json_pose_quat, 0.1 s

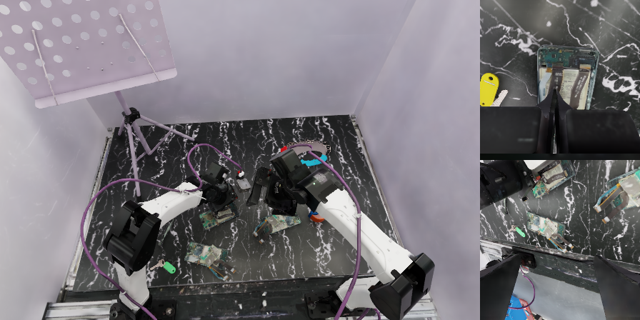R 246 -78 227, 35 41 -84, -14 -87 -48, 86. L 335 52 30, 20 -38 -90, -91 -42 -2, 0. Camera -93 -18 974, 56 0 -83, -4 -100 -3
{"right": {"position": [0.246, -0.078, 0.227], "rotation": [0.233, -0.953, 0.114, -0.158], "gripper": 0.086}, "left": {"position": [0.335, 0.052, 0.030], "rotation": [0.111, 0.822, -0.525, 0.191], "gripper": 0.000}}

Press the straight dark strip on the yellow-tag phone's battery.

{"right": {"position": [0.246, -0.078, 0.228], "rotation": [0.234, -0.953, 0.114, -0.158]}, "left": {"position": [0.338, 0.047, 0.037], "rotation": [0.120, 0.814, -0.534, 0.194]}}
